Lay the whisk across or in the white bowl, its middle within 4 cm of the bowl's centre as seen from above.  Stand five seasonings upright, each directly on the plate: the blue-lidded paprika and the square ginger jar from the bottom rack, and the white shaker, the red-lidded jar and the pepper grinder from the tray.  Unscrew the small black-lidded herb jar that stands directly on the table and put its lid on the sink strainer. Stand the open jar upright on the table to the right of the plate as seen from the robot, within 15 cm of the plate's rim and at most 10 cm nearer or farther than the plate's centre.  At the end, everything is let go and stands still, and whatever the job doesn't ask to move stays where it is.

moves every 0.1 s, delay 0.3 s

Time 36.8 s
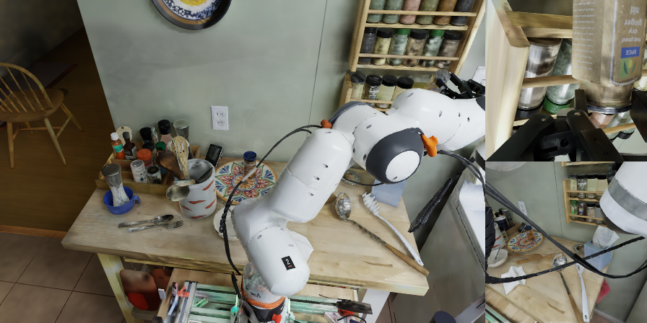C540 R650618490463471588408527470039e567603396

R419552493486485497490
R417554500486485497490
R416554504487485497490
R417552506488486497490
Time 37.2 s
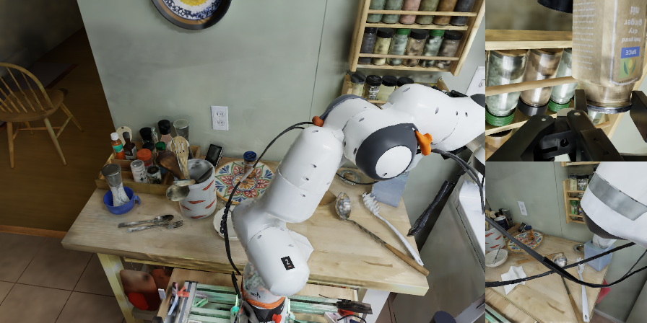C540 R634626483452482586413524457039e561598392

R419550507489487497490
R420549510490489496490
R421548511490489496490
R420546513491489496490
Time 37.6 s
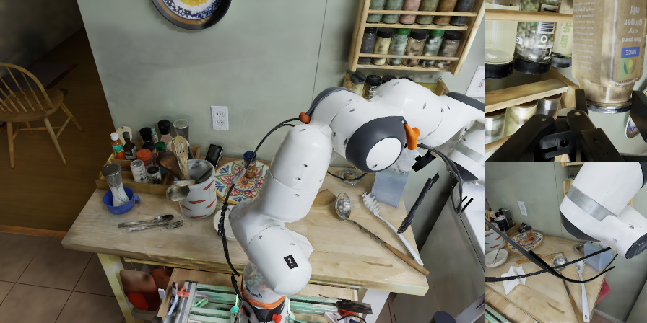C540 R610643485439492579421520442039e554594393

R420544513491488495490
R420543514491488495490
R421541514491487495490
R422540515491486495490
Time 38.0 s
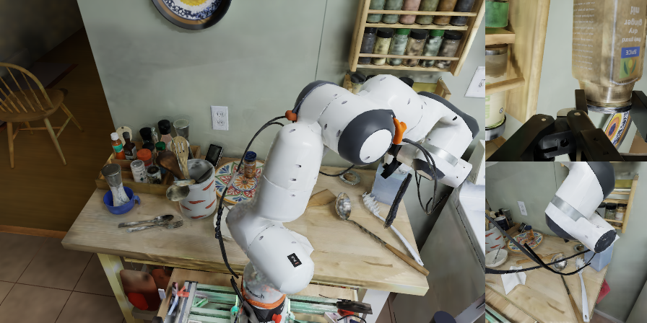C540 R587658490430499572429516431039e548591395

R423540515491486494490
R424541515490485494490
R425541515490485493490
R427542515490485493490
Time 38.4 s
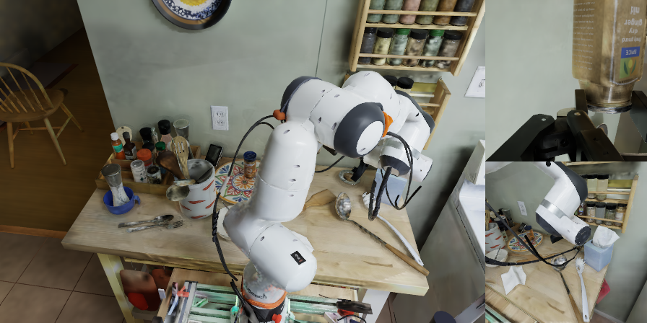C540 R562671496422506562439511422039e543590398

R429544516491484494490
R437550515491485495490
R444556515491486495490
R464559511494490497490
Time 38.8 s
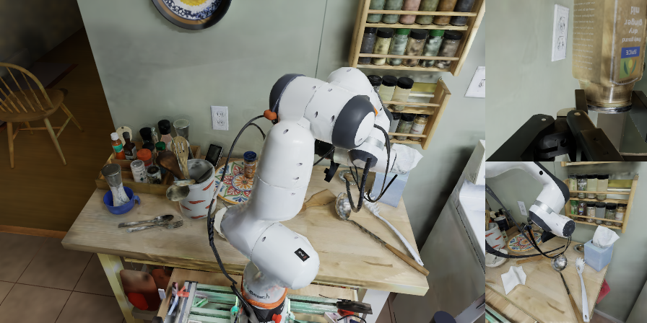C540 R538683502414514550451506413039e539590403

R481558508496493498490
R496549507499496499490
R505541508
R507531510
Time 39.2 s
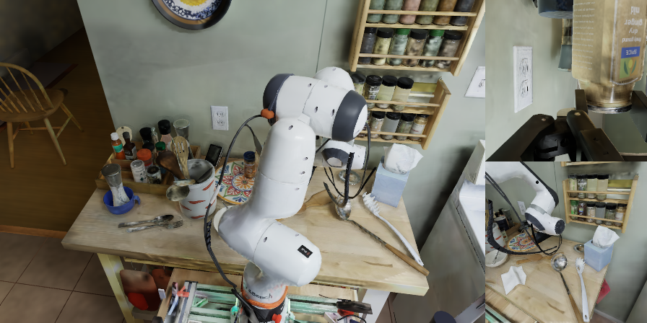C540 R520696504410521539460501408039e538593410

R506523511
R506514511
R505507511
R505503510
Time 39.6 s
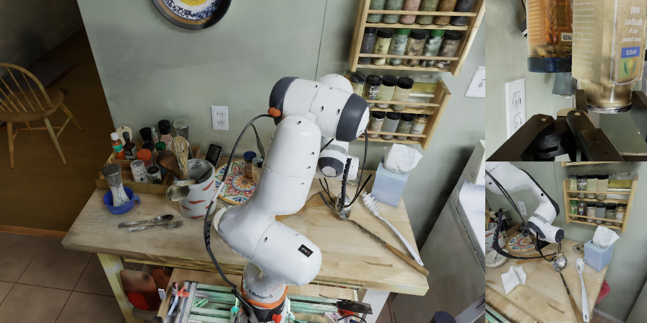C540 R517711503410522537462499407039e542599417

R505501510
R504501508
R502502504
R501503501
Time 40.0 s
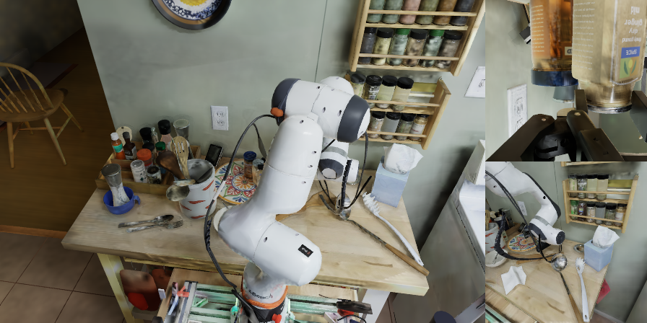C540 R517713504410522537462499407039e544600419

R500503498
R500501497
R500499498
R500498498
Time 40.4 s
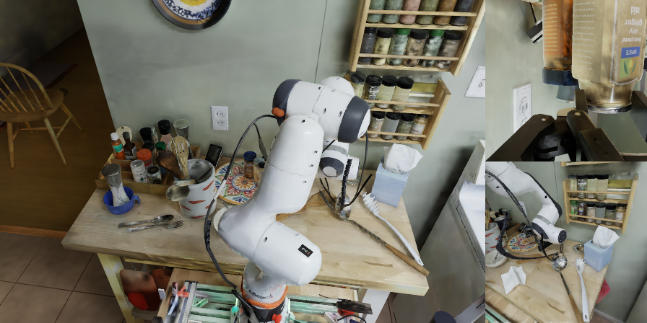C540 R518713507409522536463501407039e544601420

R500498499
R500498499
R500498499
R500498499
R500498499
R500498499
R500498499
R500498499
R500498499
R500498499
R500498499
R500498499
R500498499
R500498499
hold
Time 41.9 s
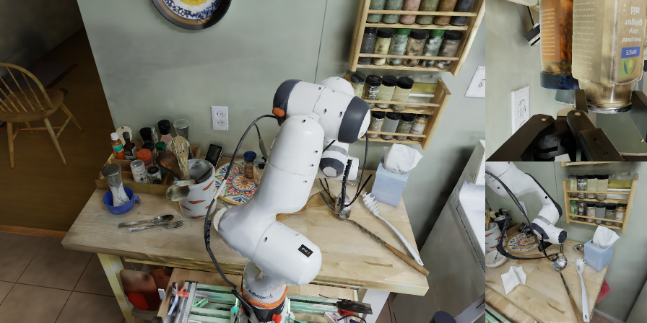C540 R518714506409522535464500407039e545602420

hold
hold
hold
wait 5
R500504499
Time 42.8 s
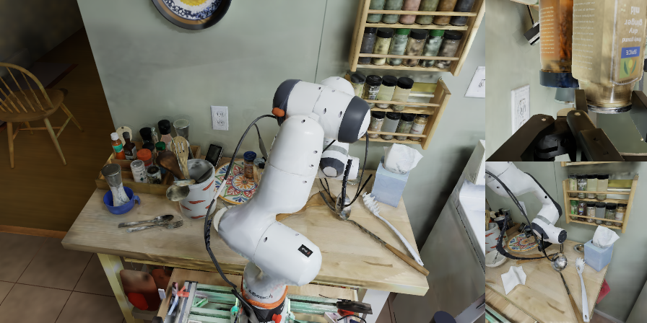C540 R518713506409522536463500407039e544602420

R501508498
R501508498
R501508499
R501506501501500500516
R501505501501500500516
R501504502501500499516
R501504502501500499509
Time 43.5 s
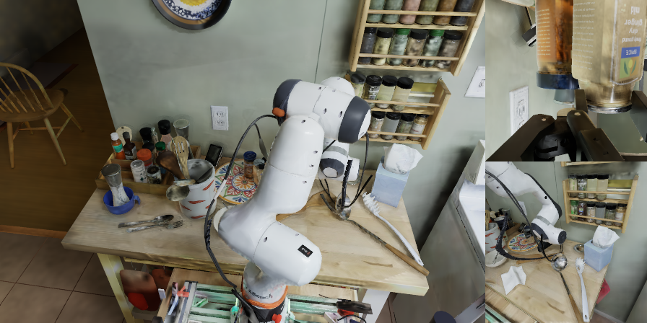C540 R518714505409522536463499407039e545601420

R501490502
R500476502
R491467509496502496500
R481464516490504493500
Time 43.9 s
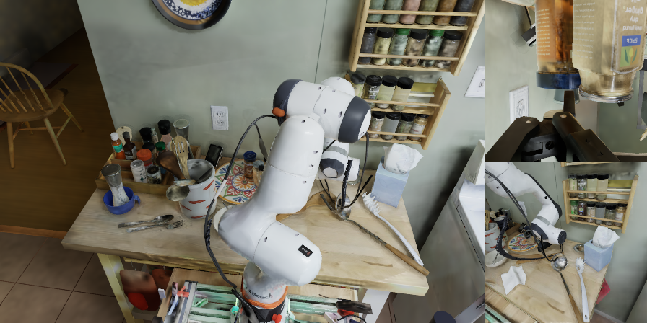C540 R518713505409522536463499407055e544601419

R460468527481508486500
R443474537475512481500
R428478542471515478504
R422480542470516477500
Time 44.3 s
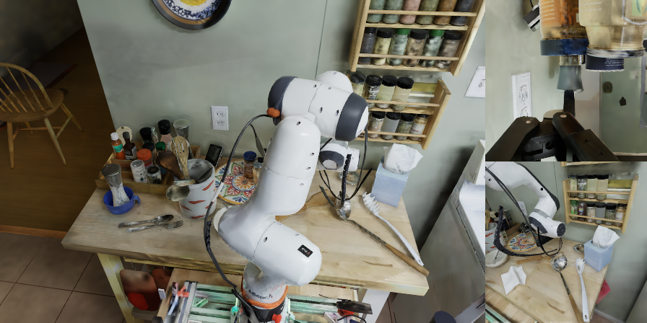C540 R516704508410525535463495407055e539596415

R424484536471517478506
R431488531473516479500
R436491527476515481505
R437493525478514483500
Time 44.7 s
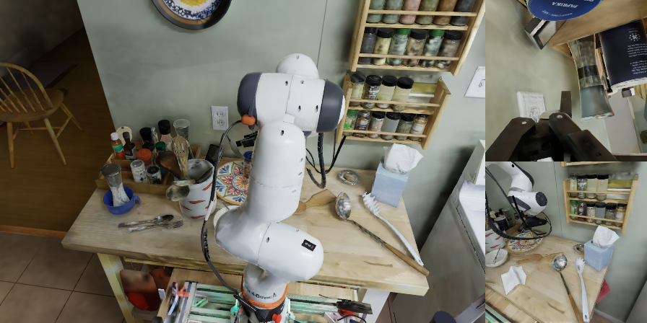C540 R495697520422554533450478416059e524589407

R435496519480514485505
R431497514482515486500
R427500508484515486505
R423502503486516486500
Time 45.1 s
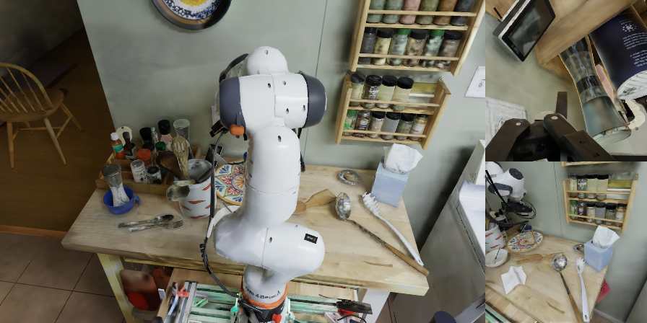C540 R474692523440576524434470431065e514587403

R421505498487517486500
R419507495488518487500
R418509491489519486500
R417512487488519486500
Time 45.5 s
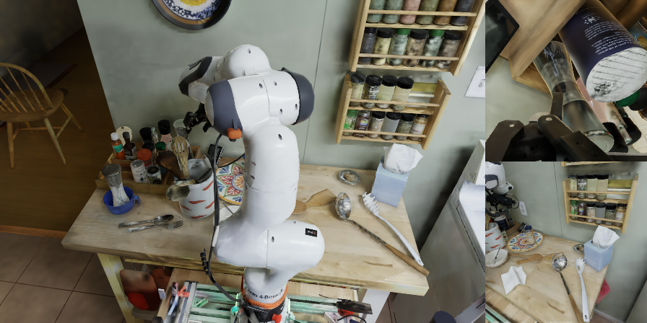C540 R457689521455588517422471444070e510587403

R416515484487521484500
R415518483487522483500
R418523484487522483500
R421529486488521483500
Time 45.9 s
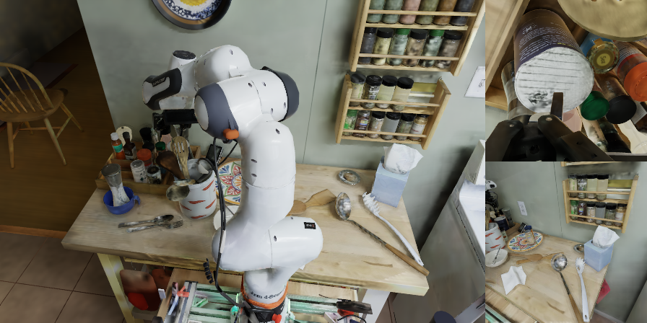C540 R431689513475596512408481465070e503589407

R440537495491516488500
R457543503494511492500
R475537509496506495500
R486527511497503497500
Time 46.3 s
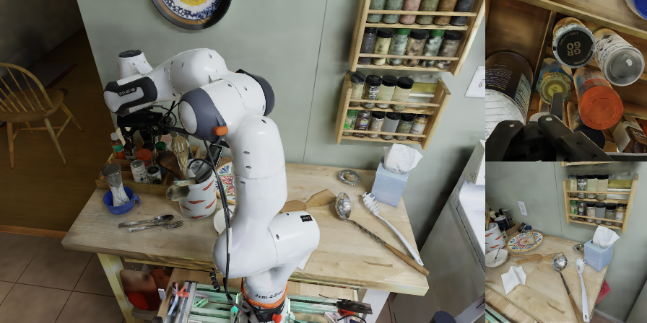C540 R410691503494600504401495487070e493595414

R490517509
R490511506
R489509503
R489510501
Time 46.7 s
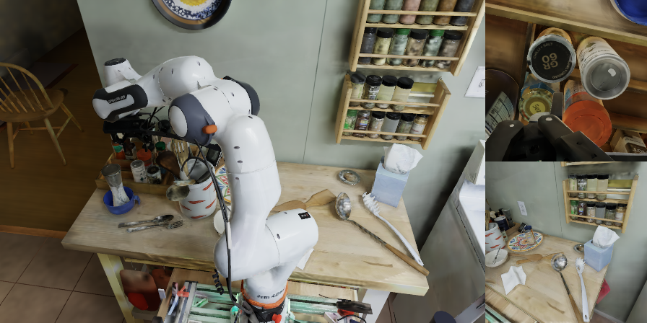C540 R404699503499600501400499494070e486602420

R490511501
R493510501
R496506502
R500502502
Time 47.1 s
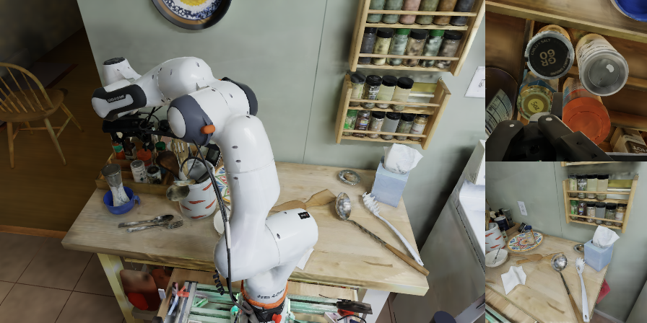C540 R403699504499600500400500494070e485603421

R501498501
R502497500
R502497499
R502498498
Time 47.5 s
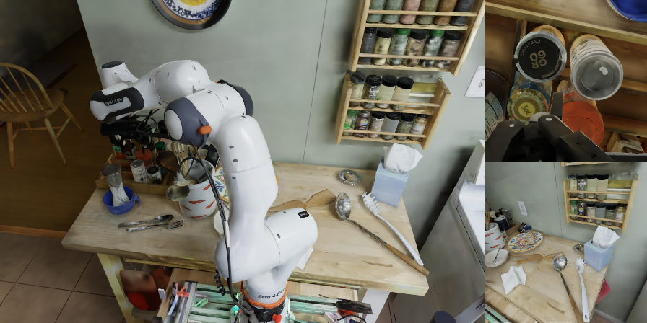C540 R401702505500600499400500494070e483605423

R502499498
R502499498
R502499498
R502499497
R502499497
R502499497
R502499497
R502499498
R502500498
hold
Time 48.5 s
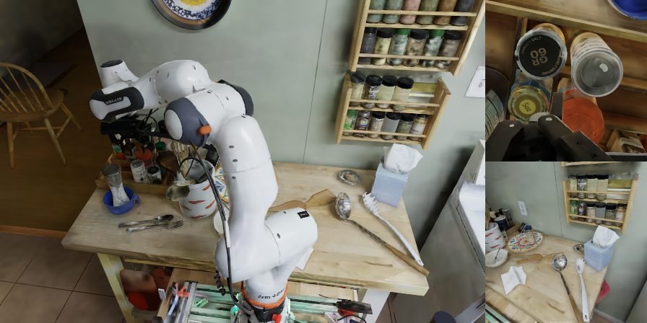C540 R401701505500600500400500494070e483605423

hold
hold
hold
hold
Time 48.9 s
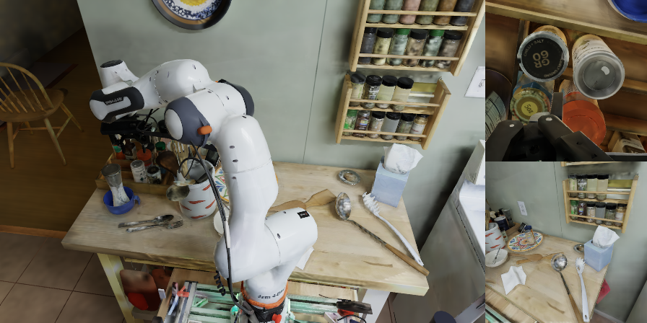C540 R401701504500600499400500494070e483605423

hold
R499514501
R498529500
R498541499
R496550500
R496548503
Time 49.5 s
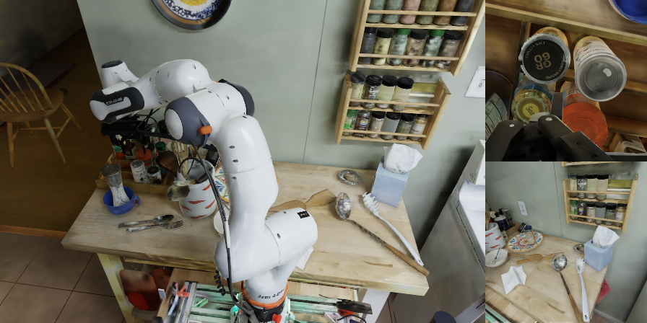C540 R402702504501600499400501494070e483605423

R496544505
R495530506
R495518506
R494508506502501501460
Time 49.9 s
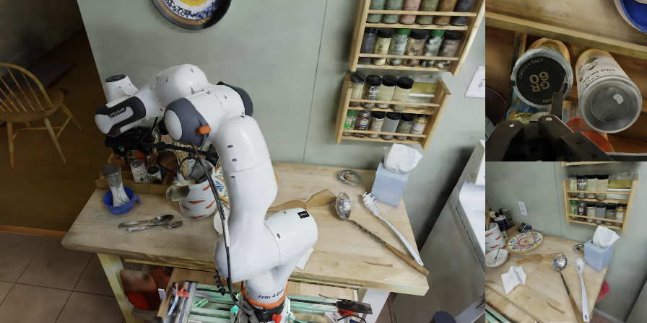C540 R402714502501600499400501493070e482607424

R495504506502501501460
R495503506501501500460
R496503505501502500460
R496504504501502500460
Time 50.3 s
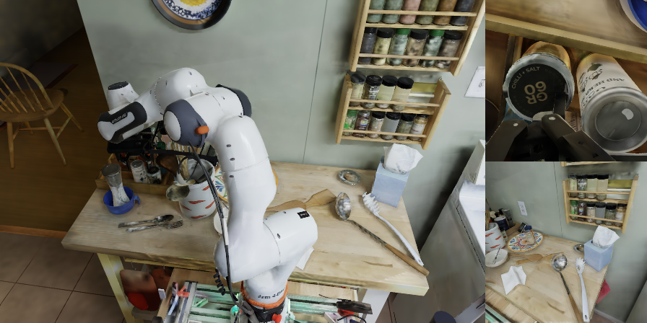C540 R402719503500600499400500492062e482609426

R496504504501501500460
R496504504501500500460
R496504504
R496503504
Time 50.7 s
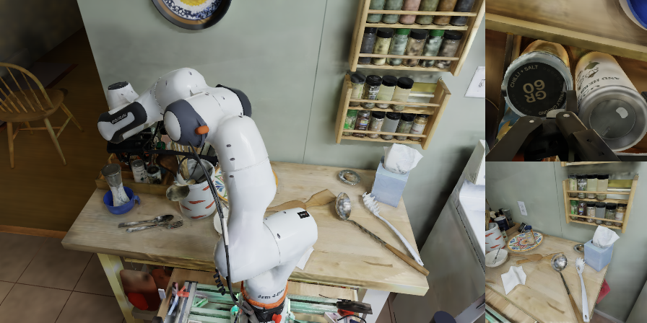C540 R402719503500600499400500494051e482609426

R497503503
R498503502
R498503500
R499503500
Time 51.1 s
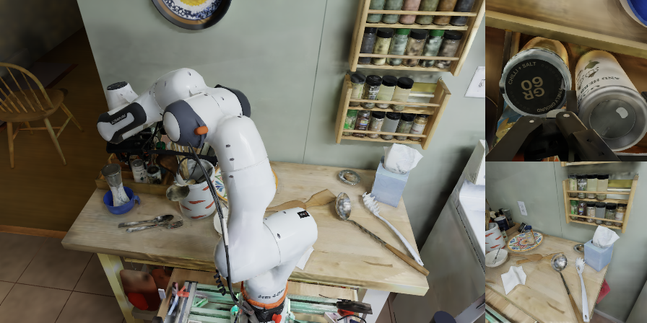C540 R402719504500600500400500494051e481609426

R499503499
R498487496
R498471493
R497450492
R498431490
R500413488
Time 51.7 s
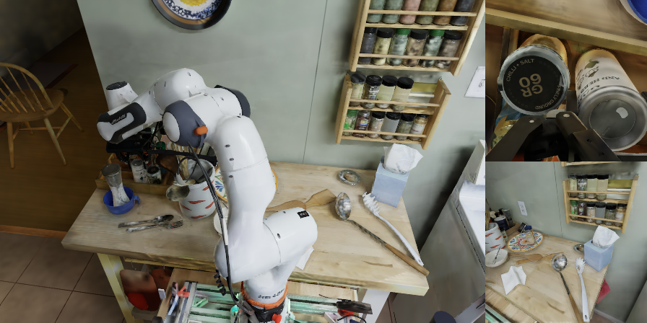C540 R401719504500600501400500494051e481609426

R500403485
R506398485
R512398486497500500490
R528408494497500501490
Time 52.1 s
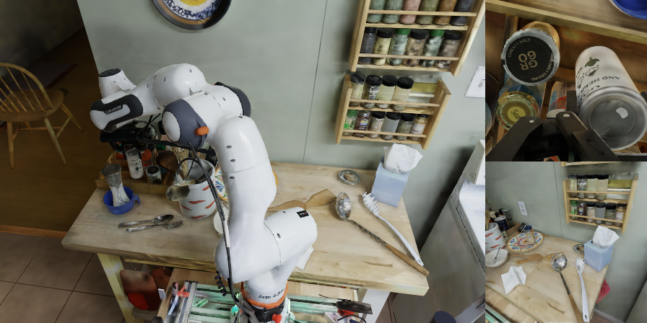C540 R399704505500600503400501493051e482606423

R542419501497499501490
R562438510497498501490
R577453515497498501490
R587468514497497501490
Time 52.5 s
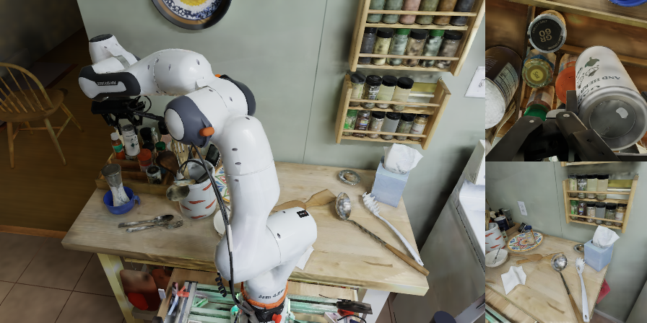C540 R400680506501600505400501495051e484601418

R591477509497497501490
R594485498497497501490
R594488489497497501490
R593492479497496501490
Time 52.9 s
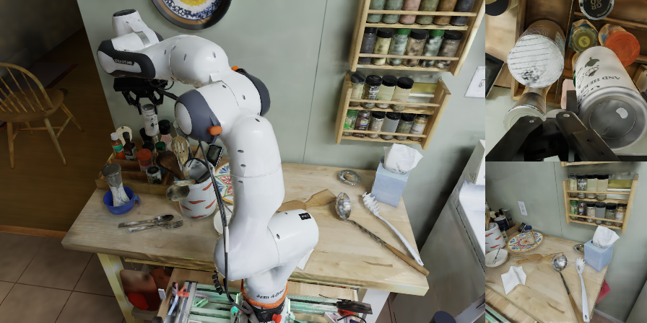C540 R419665516501600507400502497051e491597416

R591495471498496501490
R589499461498496502490
R587502453498497502490
R584507444498497502490
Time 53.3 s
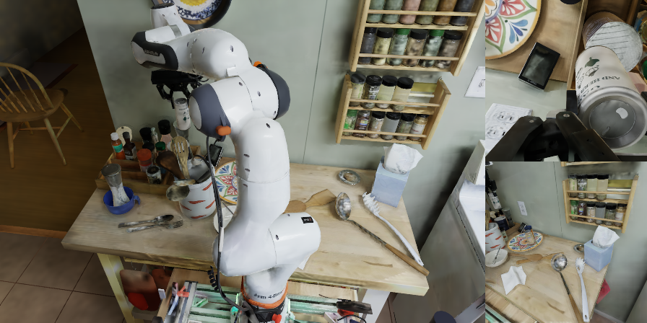C540 R450662522504600505400504497051e501591410

R581510438498497502490
R575518434499497503490
R571524432499497503490
R563539434499497503490
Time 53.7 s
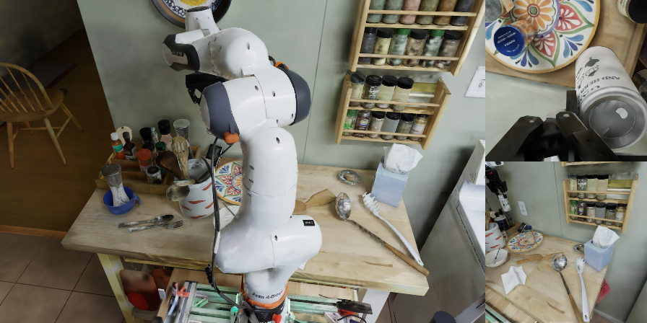C540 R477664516506600504400506497051e508586399

R556550438500497503490
R540565450500497503490
R528576461500496502490
R514573473500496502490
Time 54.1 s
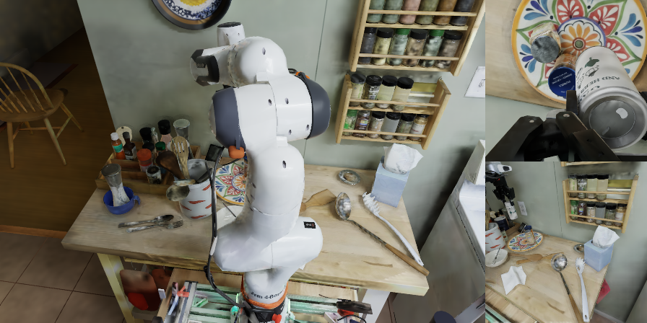C540 R500673503506600502400506497051e514582386

R505567483500497501490
R501558492500497501490
R500553497
R501544499
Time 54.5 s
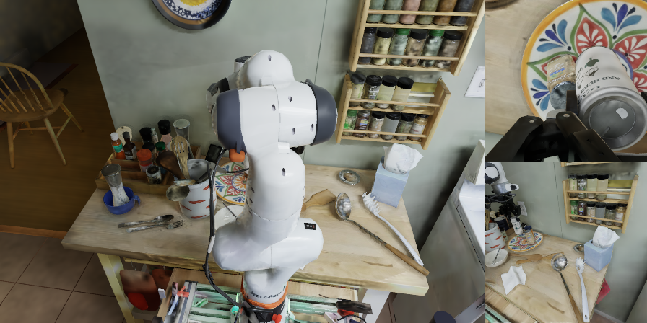C540 R509695494505600502400505496051e515582384

R501538498
R502527497
R502519496
R502509495
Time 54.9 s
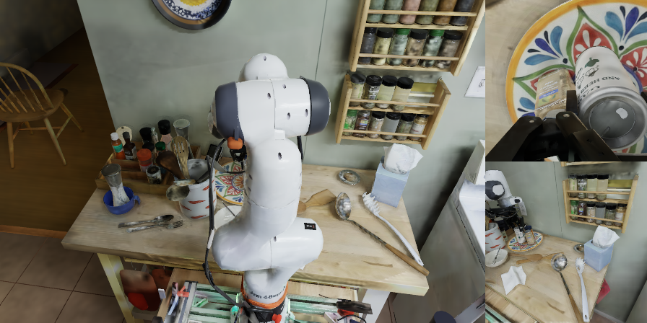C540 R508712494505600502400505495051e514583392

R503502495
R503497494
R503495494
R503494494
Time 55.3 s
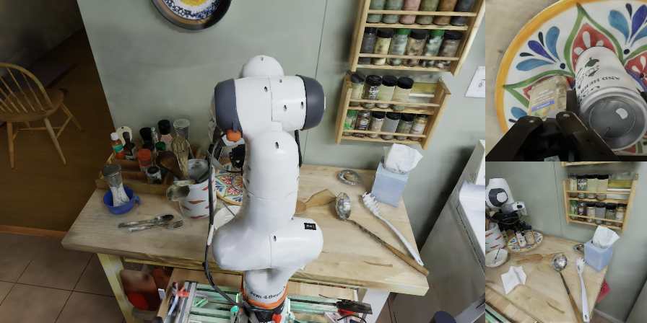C540 R508719495504600502400504495051e513585398

R503494493
R503495493
R502495493
R501495494
R500496495
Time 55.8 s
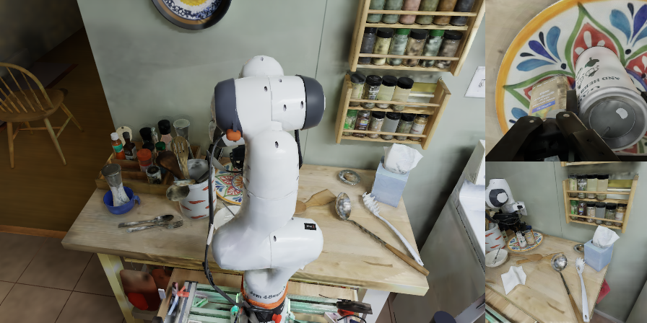C540 R508720495504600502400504495051e513585399

R499497496
R499499497
hold
hold
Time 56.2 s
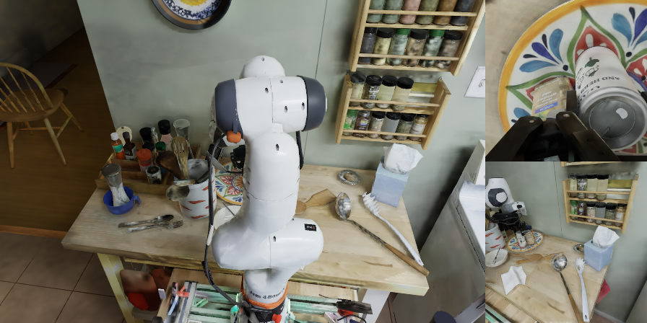C540 R509718494504600502400504494051e514585397

hold
hold
hold
hold
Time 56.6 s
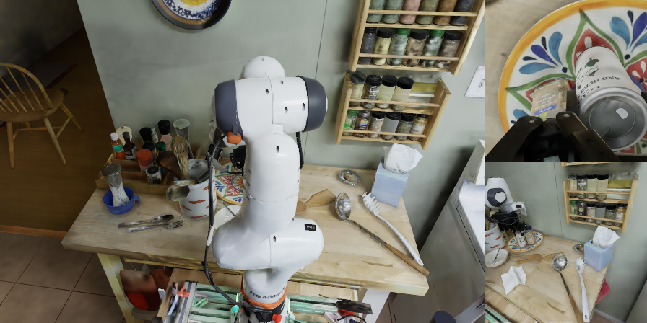C540 R508718493504600503400504493051e514584396

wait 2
R500500502
R500501504
R500502506
R500505506
R500508506
R500508505500500500515
R500506506500500500515
R500504506501500500515
R500502507501500500509
R500488506
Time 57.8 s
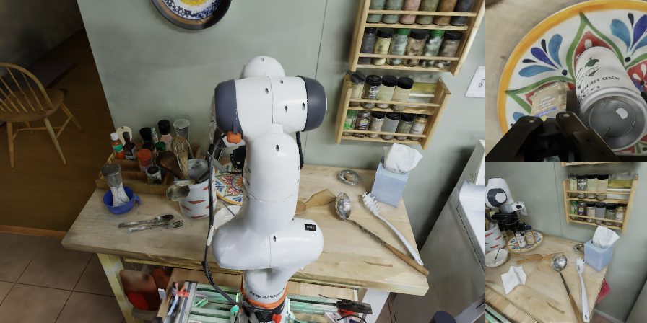C540 R508719493504600501400504493055e514584397

R500474505
R490457509
R479444512
R460440519
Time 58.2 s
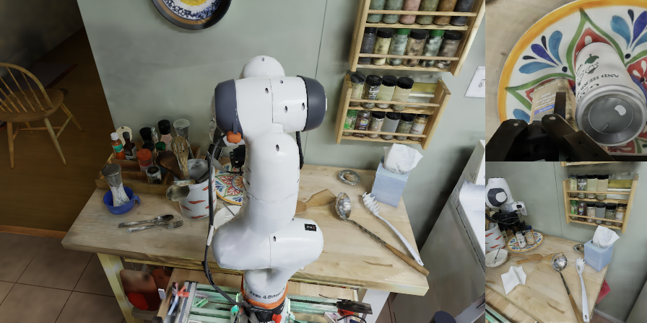C540 R508718494504600502400505493066e514584396

R443442524
R429451528
R422459531500503502500
R418468532499504502500
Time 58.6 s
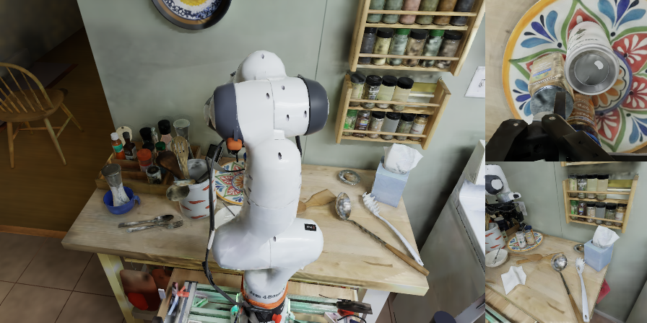C540 R503702498505600503401506492067e513583391

R416476534499504502500
R412483532498503503506
R410488531498503502506
R407495527497503502505
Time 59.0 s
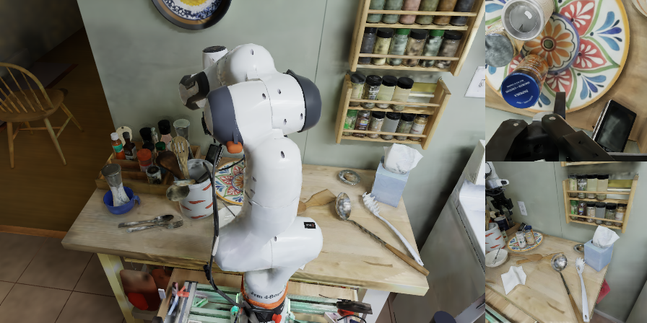C540 R482686505505600505401506491067e510584393

R406499524497503502500
R406507521497502501500
R406514520497502501500
R407523520497502501500
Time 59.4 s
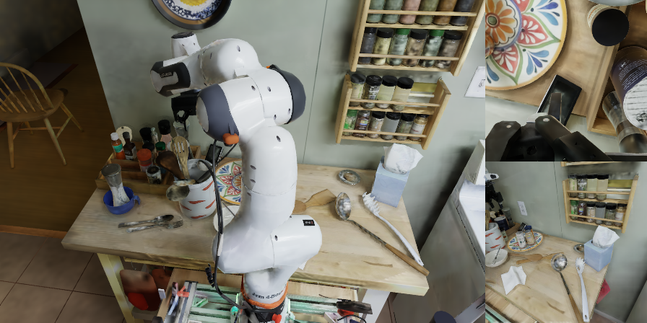C540 R457680511503600504400503492073e505587402

R407530520497503500500
R412540519497503500500
R416549519498503500500
R438554516498503500500
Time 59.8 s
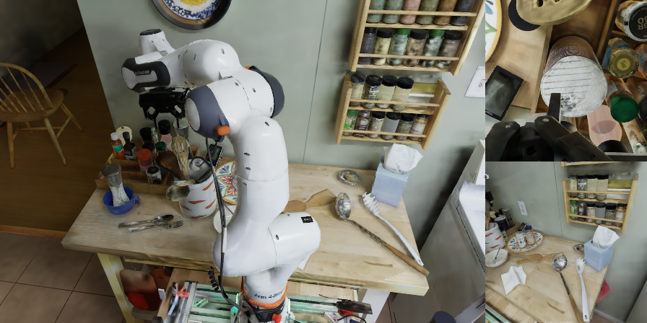C540 R430680514500600502400501491074e496594414

R458556514499503500500
R477542511
R487526510
R490513508
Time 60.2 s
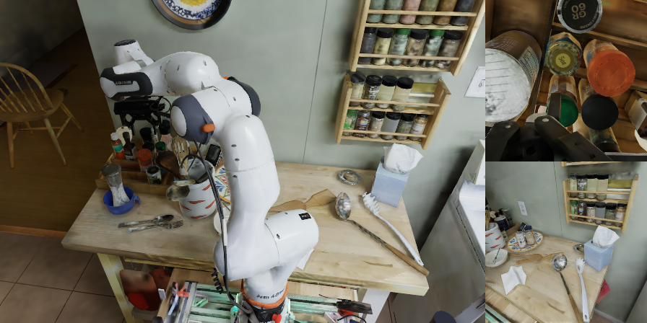C540 R411689516500600501400500491074e486605424

R491507506
R492507504
R493509503
R494509502
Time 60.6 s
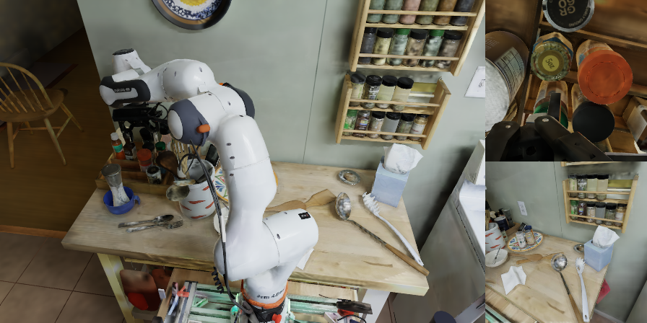C540 R407698518500600499400500492074e483611429

R497507502
R499503502
hold
R502498500
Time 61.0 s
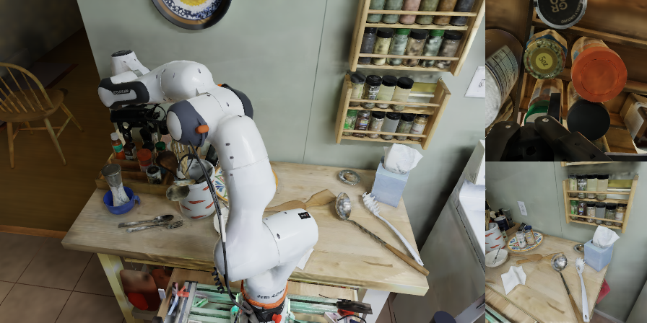C540 R405699519500600500400500494074e482612429

R501498499
R501498498
R501499498
R501499498
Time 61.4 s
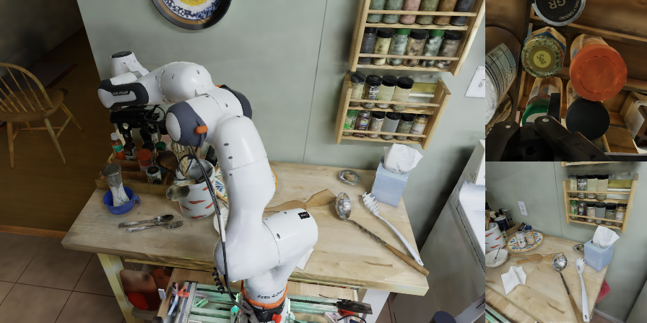C540 R405700520500600500400500494074e482612430

R501499498
R501499498
R502499498
R502499498
R502499498
R502499498
R502499498
R502499498
R502499498
R502500498
R502500498
R501501498
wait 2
